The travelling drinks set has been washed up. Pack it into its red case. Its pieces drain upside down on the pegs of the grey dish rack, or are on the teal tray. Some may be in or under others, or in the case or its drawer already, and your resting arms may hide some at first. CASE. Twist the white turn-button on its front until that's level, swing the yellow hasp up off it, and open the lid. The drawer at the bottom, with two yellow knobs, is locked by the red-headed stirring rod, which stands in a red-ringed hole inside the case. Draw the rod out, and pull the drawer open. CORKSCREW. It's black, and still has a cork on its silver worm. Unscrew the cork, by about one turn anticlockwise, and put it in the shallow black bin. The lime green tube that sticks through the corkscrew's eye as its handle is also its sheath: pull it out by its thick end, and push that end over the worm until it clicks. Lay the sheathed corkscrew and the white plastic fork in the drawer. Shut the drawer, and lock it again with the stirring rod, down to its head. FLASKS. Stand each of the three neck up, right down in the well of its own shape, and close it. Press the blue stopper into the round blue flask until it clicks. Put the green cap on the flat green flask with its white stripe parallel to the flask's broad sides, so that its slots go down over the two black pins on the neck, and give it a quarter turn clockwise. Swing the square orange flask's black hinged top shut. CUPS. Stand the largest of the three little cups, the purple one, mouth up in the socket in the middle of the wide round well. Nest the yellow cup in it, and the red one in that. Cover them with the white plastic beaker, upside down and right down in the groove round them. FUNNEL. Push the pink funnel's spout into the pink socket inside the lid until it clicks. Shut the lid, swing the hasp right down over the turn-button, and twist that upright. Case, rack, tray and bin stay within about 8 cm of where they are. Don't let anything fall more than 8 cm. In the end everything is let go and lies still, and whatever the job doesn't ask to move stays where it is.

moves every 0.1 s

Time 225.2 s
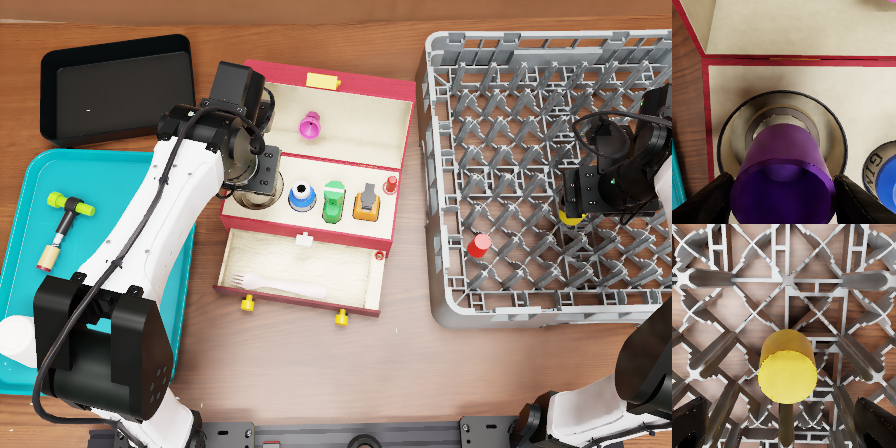C572 R594700322499599516600501501066 L470697333507597525599497483046

hold
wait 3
R500502502 L500503499
R501504505 L499506499
R501505506 L500507499
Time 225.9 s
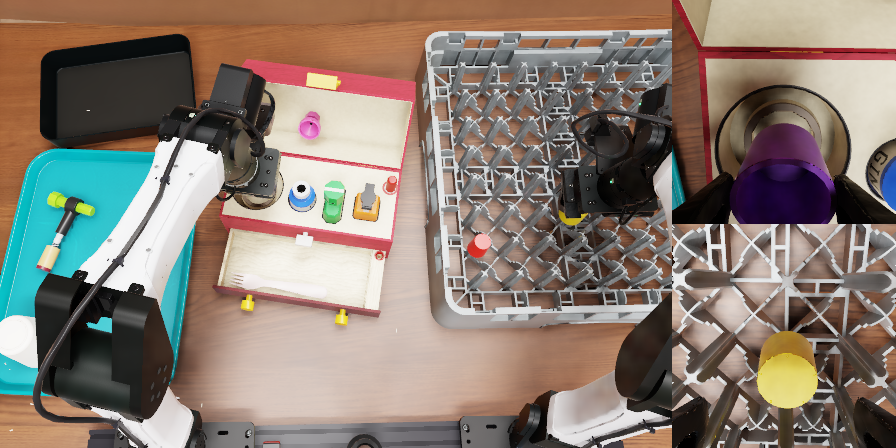C572 R595701322499599515600501501066 L470699332507597523599497483046

R501505506 L500507501
R501504506 L500506503502500500500
R500504505 L500506503
R500506503 L500506503
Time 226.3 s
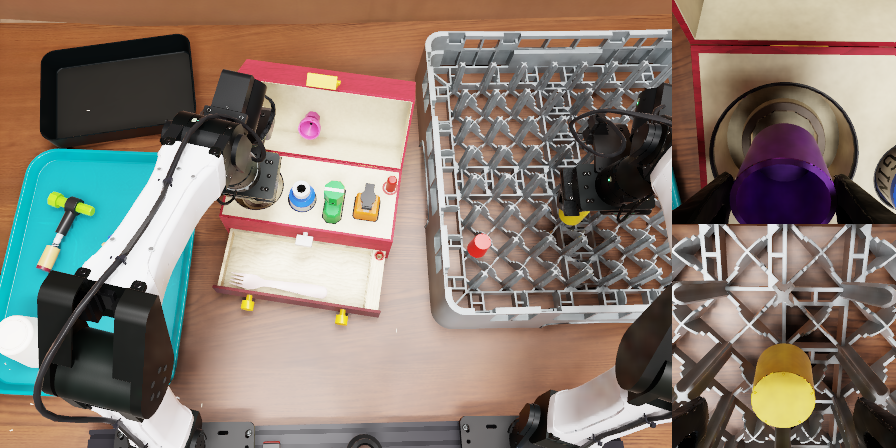C572 R595703324499599515600501501066 L470701332507597523599497484046

R499507502 L500506503
R499507501 L500506503
R499507501 L500506501
R499508501 L500505501
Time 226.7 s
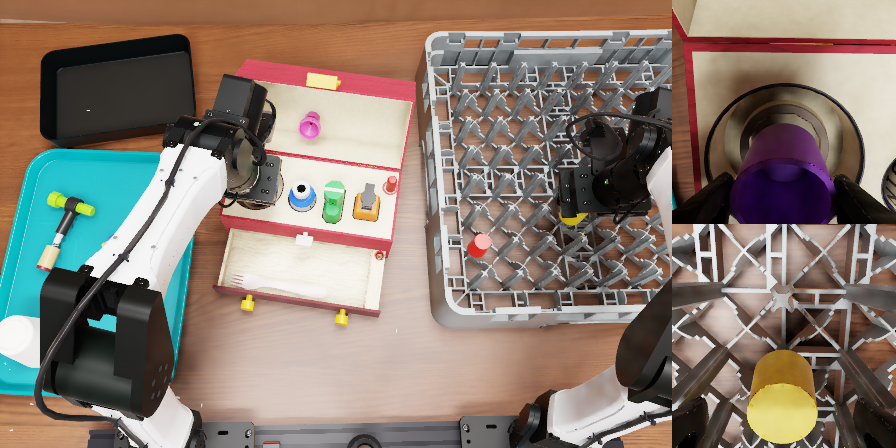C572 R595706324499599515600501501066 L470703332507597523599497484046

R499507501 L500504501
R499504501 L500499501502500500500
L500496498503500500500
L500496501500500501500
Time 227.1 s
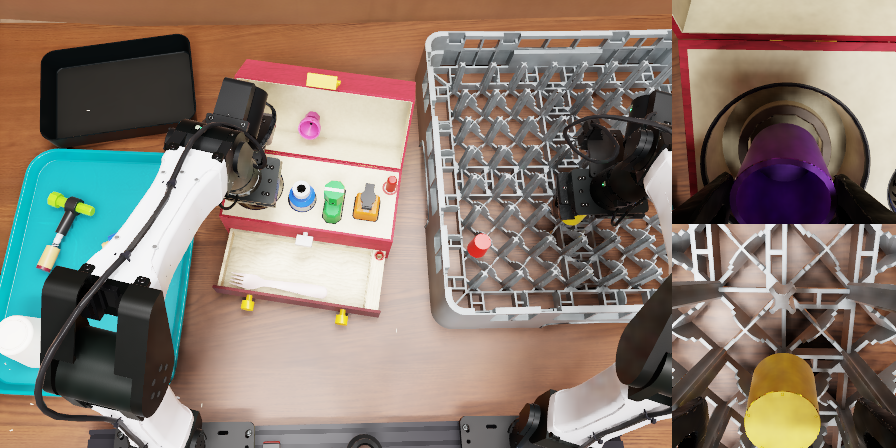C572 R595707324499599515600501501066 L470704332507597524599497484046

L501496504497500502500
L502494508496500501500
L502497509494500502500
L502499509492500502500
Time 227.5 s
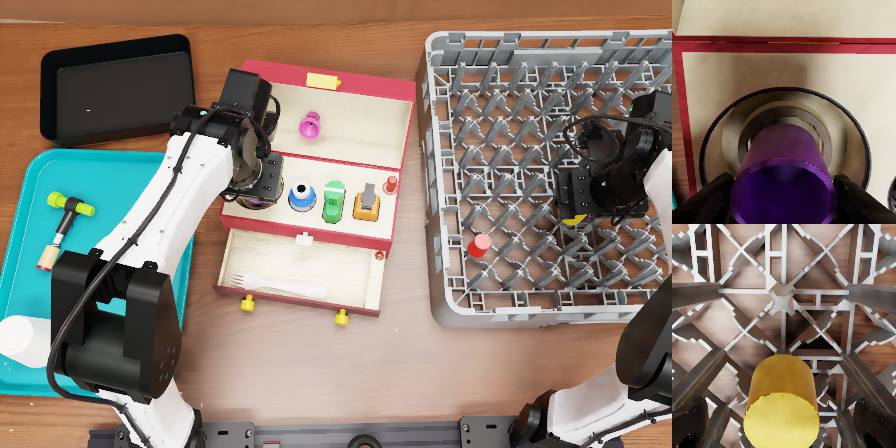C572 R595707324499599515600501501066 L470705332504599516599499484046

L502500509494500502500
L502502508496500501500
L501501506498499500500
L501501505498499500500
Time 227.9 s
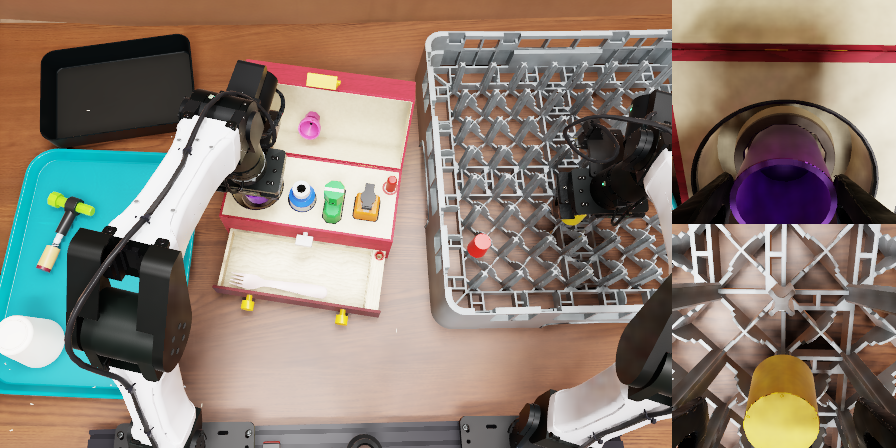C572 R595707324499599515600501501066 L470707333502600510599499484046

L501504504498500501500
L501505503498500501500
L500505503
L500505503
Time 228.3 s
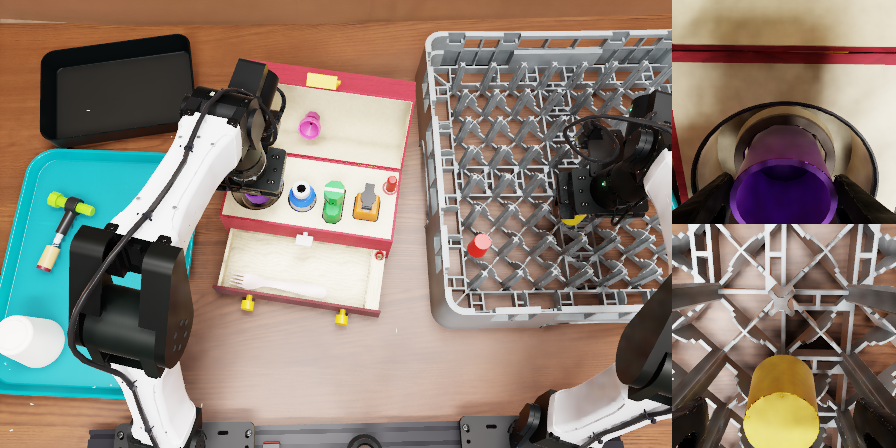C572 R595707324499599515600501501066 L470707333502600508599499484046

L500505503
L500505503
L500505503
L500505503
L500505503
L500505503
R500500500501501499464 L500505503
R500500500501501499464 L500505503
R500500499500500500483 L500505503
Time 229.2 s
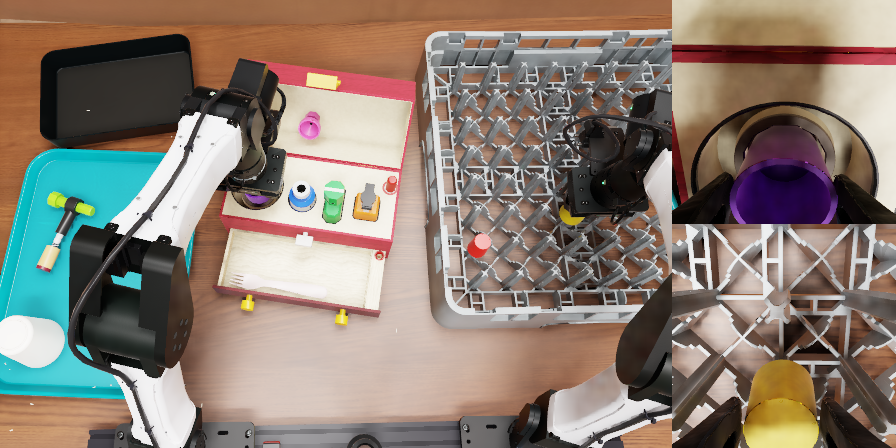C572 R595707325499599516600501500035 L470707333502600508599499484046

R499500497499500500495 L500505503
R499500497499500500495 L500505503
R499500498 L500505503
R499500498499500500506 L500505503
R499500498 L500505503
R499500498 L500505503
L500505503
L500505503
L500505503
L500505503
L500505503
R501485503502500500500 L500505503499500500514
R502471506503500499500 L500505503499500500510
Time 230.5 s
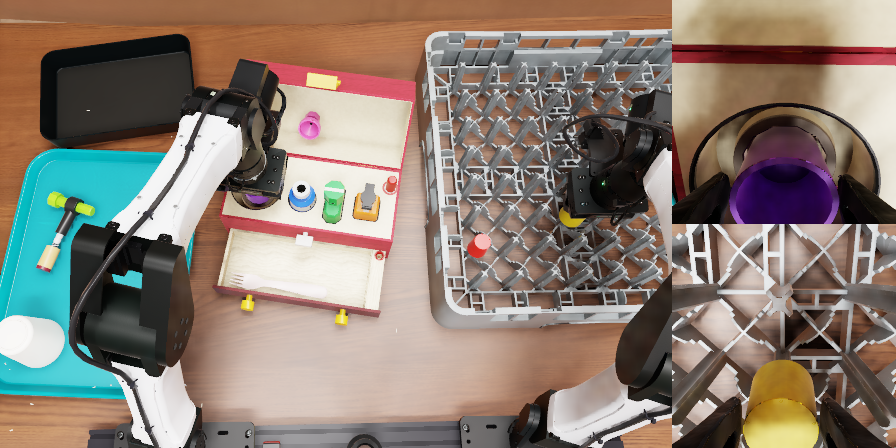C572 R595707323499599514600501500034 L470708333502600507599500484053

R502451508505500499500 L500504503499500500505
R504433513509500498500 L501497503
R486432514510505506500 L501477504
R469435514512510515500 L501462504503500499500
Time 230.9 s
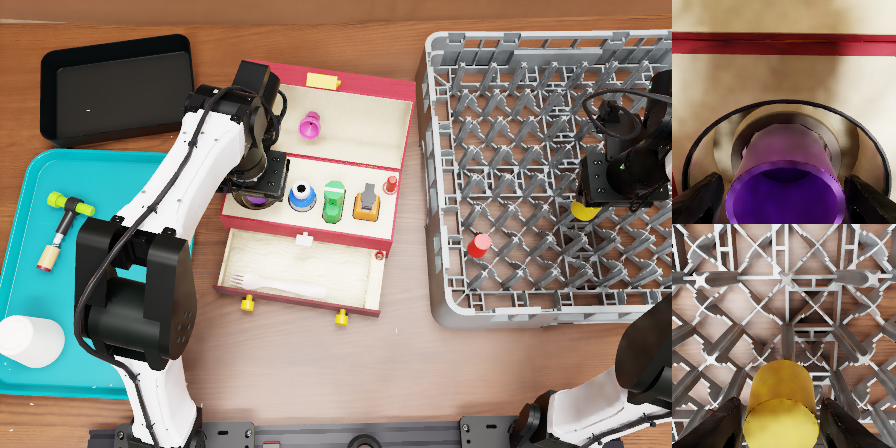C572 R593692323497599512600504497034 L470707332501600504599500484056

R445455509507520528500 L502451506505500499500
R427471504501529539500 L502448505506500498500
R419474501494534545500 L513454509512494489507
R416471497489536548500 L524459514519488480507
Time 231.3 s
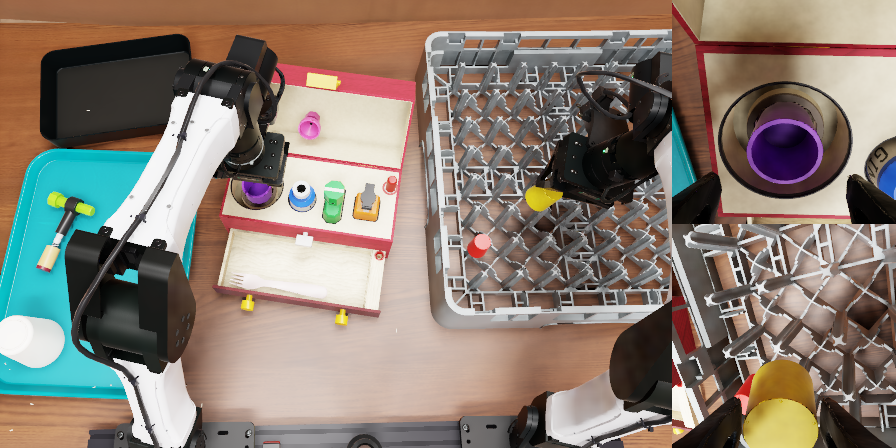C572 R573685323469594513590534472034 L471696335504599510599498486060

R419465492483536549500 L537452516523483467500
R422460489478535549500 L545446511521482458500
R427454487472533548500 L552445504516484450500
R430450485468530548500 L554448498511487445500
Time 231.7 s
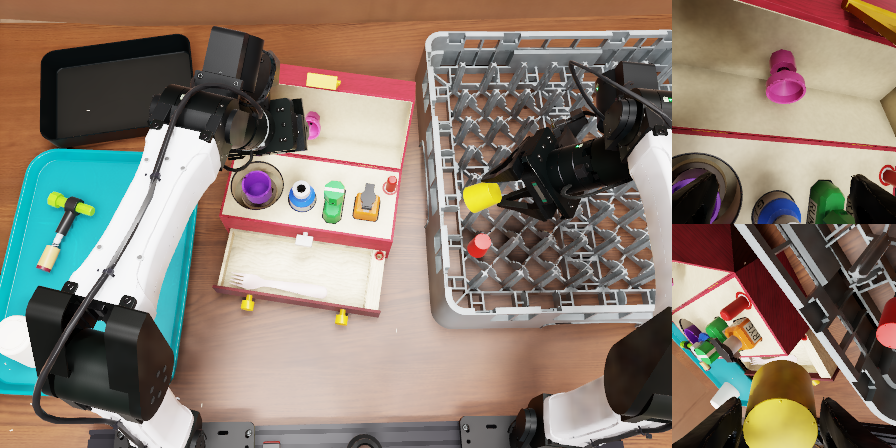C572 R551678319436576509554553435034 L485680344537583542592460496062

R437446484464527546500 L553456485502492442500
R442442483460524545500 L551462476495498440500
R449443485455520544500 L543465458488507441500
R454445486452518543500 L537464443484515442500
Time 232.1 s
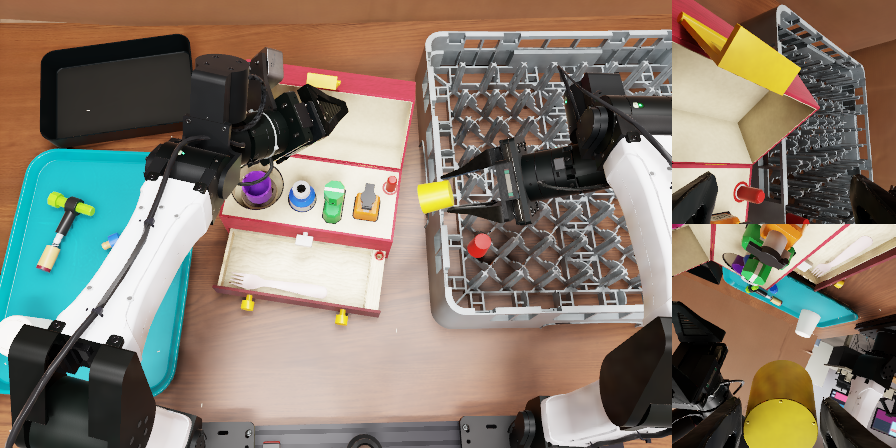C572 R535668313414552502520537410034 L499670343570550550560420495062

R465451491458514536500 L526460427483524449500
R474455492463510530500 L519458415483530455500
R486463497478507521500 L514459414487532467500
R493473499489504515500 L510463417489533477500
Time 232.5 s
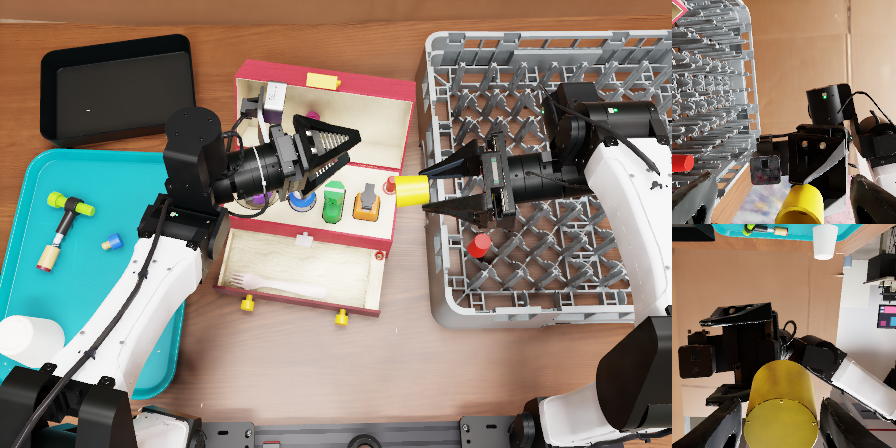C572 R526658311403526498502500400034 L506656322596507527510401492062

R497480500495503510500 L518482441489525487500
R498483500500502508500 L527500462488518494500
R499485501501501506500 L522509478489511498500
R499486500502501506500 L510509488493505500500
